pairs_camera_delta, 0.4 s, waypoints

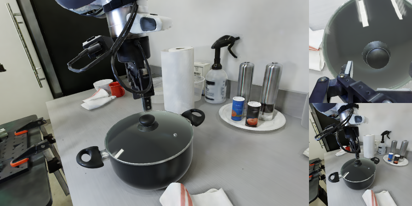R -33 5 419, 10 91 40, -36 -35 87, 87. Camera 372, -11 -90 -42

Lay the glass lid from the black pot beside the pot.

position x=+11 y=+38 z=+22 rotation rx=+0.7 ry=-0.1 rz=-0.7
